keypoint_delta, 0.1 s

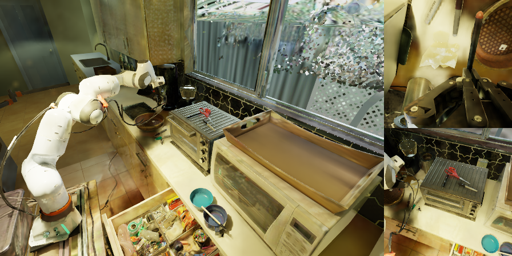R -238 567 1265, 16 94 29, -85 -2 53, 7. Camera 822, 0 52 85, 100 0 0

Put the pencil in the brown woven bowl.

R453559550495500507505501497
